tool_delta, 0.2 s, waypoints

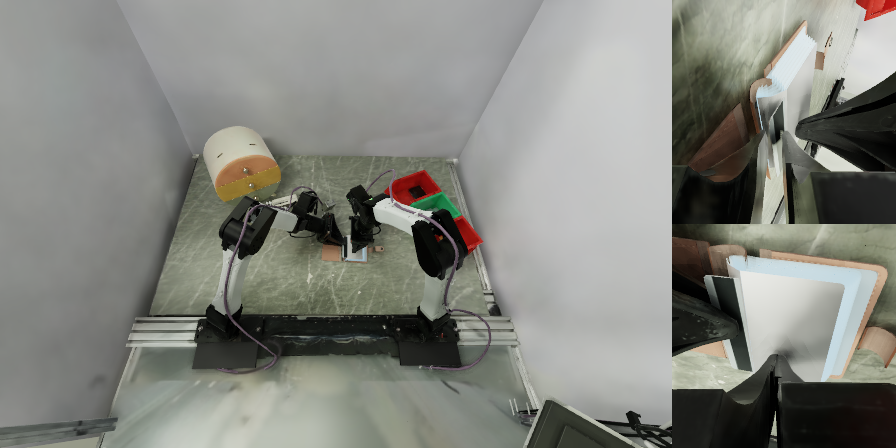R 95 923 466, -20 98 7, 98 20 -2, 0. L 53 936 497, 91 42 -6, 42 -91 -4, 7. Camera 956, 3 85 52, 100 -3 0

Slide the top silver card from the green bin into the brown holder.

R499506508497500500500 L500500499500499500507
